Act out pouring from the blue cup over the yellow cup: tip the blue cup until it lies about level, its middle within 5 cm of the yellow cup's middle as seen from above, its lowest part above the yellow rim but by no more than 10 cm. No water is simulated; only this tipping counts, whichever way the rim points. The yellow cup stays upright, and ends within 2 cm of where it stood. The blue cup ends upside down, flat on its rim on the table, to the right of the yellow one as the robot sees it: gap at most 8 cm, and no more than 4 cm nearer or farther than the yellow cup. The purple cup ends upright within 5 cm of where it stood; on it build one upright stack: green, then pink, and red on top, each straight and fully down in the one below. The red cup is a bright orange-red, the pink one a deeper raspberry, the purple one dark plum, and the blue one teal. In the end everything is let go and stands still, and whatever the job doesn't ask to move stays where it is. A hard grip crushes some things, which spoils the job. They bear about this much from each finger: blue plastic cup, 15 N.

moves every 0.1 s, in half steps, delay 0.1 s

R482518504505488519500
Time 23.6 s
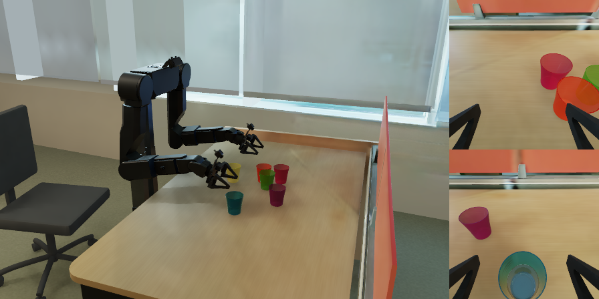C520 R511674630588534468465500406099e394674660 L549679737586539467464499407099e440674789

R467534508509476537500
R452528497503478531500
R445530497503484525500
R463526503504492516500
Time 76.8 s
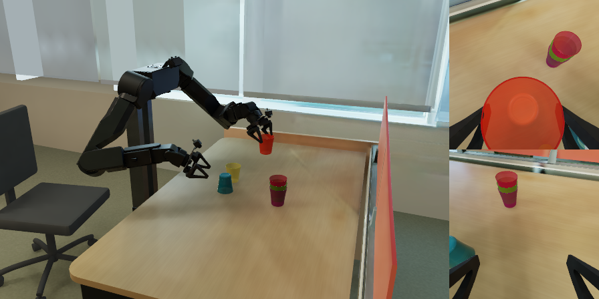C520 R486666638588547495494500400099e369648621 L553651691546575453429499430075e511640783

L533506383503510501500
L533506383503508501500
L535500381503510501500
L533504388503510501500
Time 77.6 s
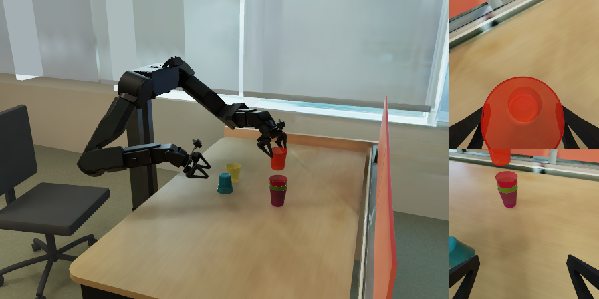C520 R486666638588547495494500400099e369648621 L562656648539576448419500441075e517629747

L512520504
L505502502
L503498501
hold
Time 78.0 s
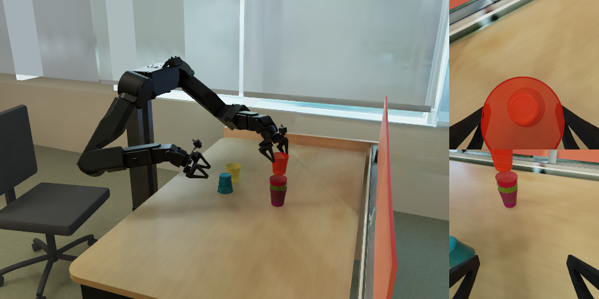C520 R486666638588547495494500400099e369648621 L563657648539576448420500440075e516629745

L503498501
hold
hold
L503498501
L503498501
L503498501
L504498500
L503498501
L503498503
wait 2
L499524498
L494548496
L490578502
L482594498
L478592499504502505500
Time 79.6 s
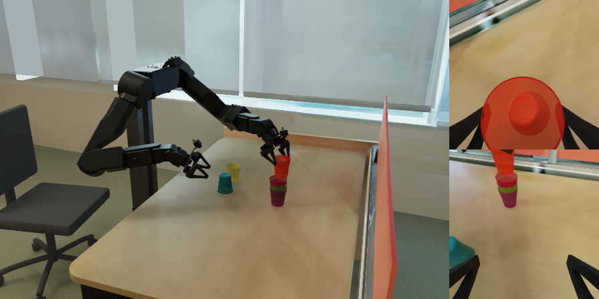C520 R486666638588547495494500400099e369648621 L564665648540575447420500440075e516630745

L480576499
L484558497
L483550495
L482540496501500504524
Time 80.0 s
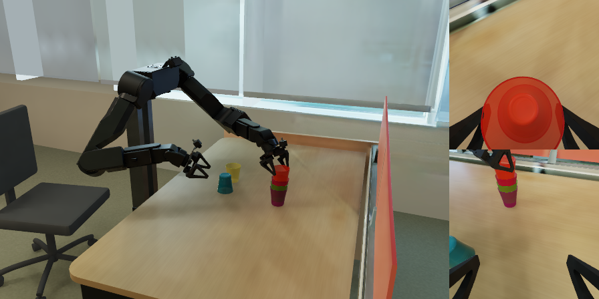C520 R486666638588547495494500400099e369648621 L564674648540575447420500440079e514633745

L482530498501500504524
L482522498501502504515
L483520495
L484520497
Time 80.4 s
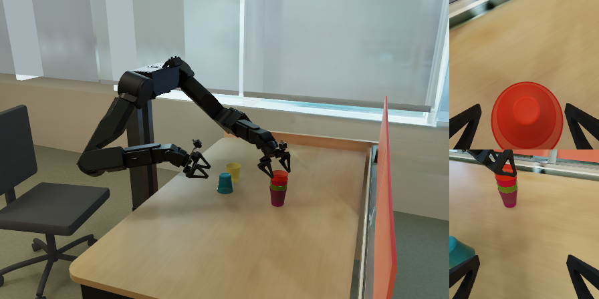C520 R486666638588547495494500400099e369648621 L563675648539575447420500440098e513634744

L486516497
L491510499
hold
hold
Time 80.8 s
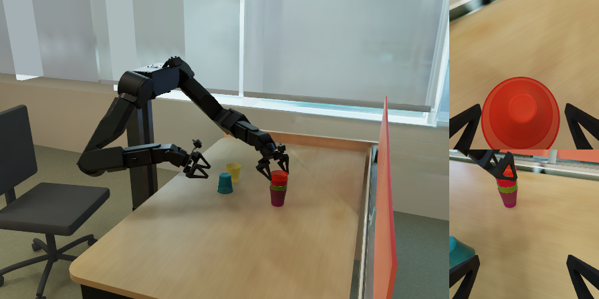C520 R486666638588547495494500400099e369648621 L561677648538577448420499441098e512635744

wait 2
L500472500
L500444500
L501398504
L510368515496500495500
L518380560495500491500
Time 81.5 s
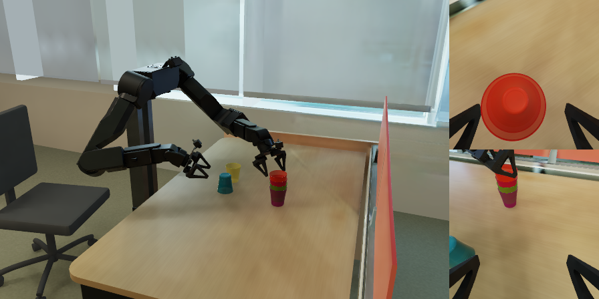C520 R486666638588547495494500400099e369648621 L557664649535578449419499442098e514634750

L519416604495498491500
L510466635496496495500
L492496635
L485502608
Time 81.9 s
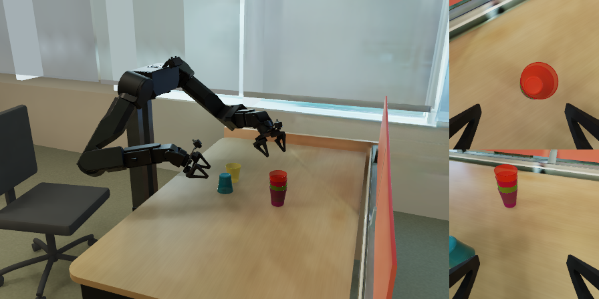C520 R486666638588547495494500400099e369648621 L558658669538577449420500441098e516635764

L491490584
L498482548
L503488525
L504494511
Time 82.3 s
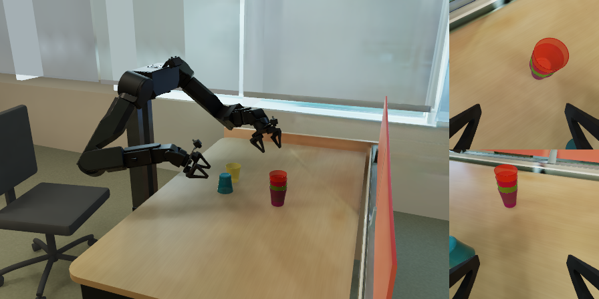C520 R486666638588547495494500400099e369648621 L556657678538576448419500441098e514638775

L504496511
L504496511
L504496511
L507498512
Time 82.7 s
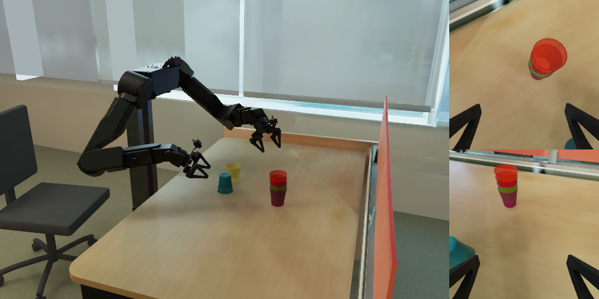C520 R486666638588547495494500400099e369648621 L556656678538576447419500441098e514638776

L506500511
L504500505
hold
hold
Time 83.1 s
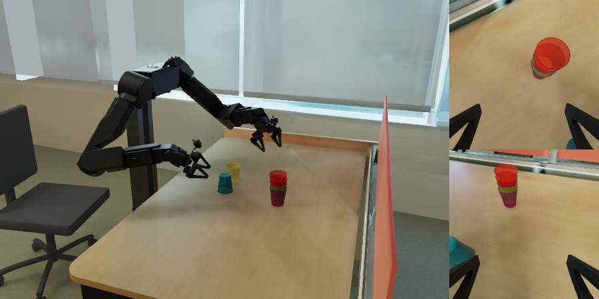C520 R486666638588547495494500400099e369648621 L557656679539576448420500441098e514638776

hold
hold
hold
hold
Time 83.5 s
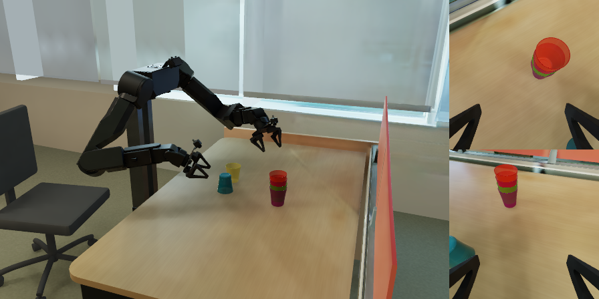C520 R486666638588547495494500400099e369648621 L557656679539576448420500441098e514638776

hold
hold
hold
hold
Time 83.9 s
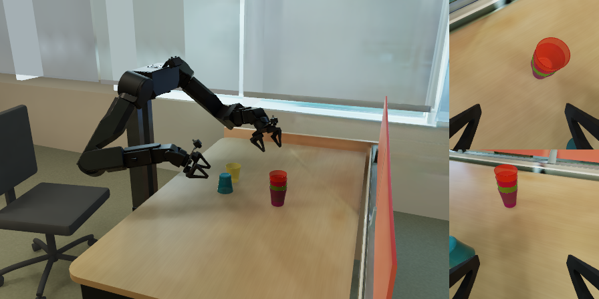C520 R486666638588547495494500400099e369648621 L557656680539576448420500441098e514638776

hold
hold
hold
hold
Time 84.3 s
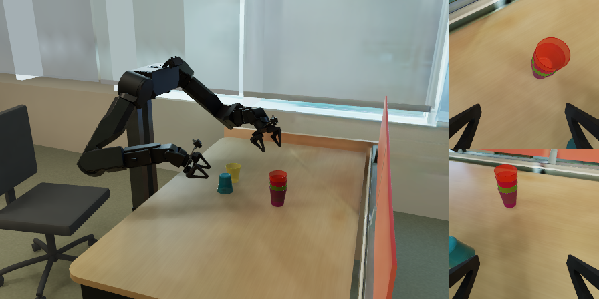C520 R486666638588547495494500400099e369648621 L557656680539576448420500441098e514638776

done
